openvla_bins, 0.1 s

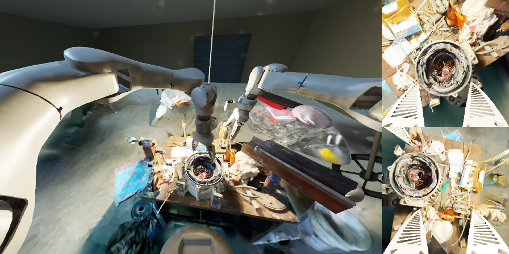R 243 29 675, -17 72 67, 7 -67 74, 119. L 67 152 586, 4 80 59, 75 37 -55, 119. Base. Camera 760, -1 -83 -56

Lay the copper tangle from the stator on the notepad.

128 128 128 128 128 128 253 128 128 128 128 128 128 253 128 127 130
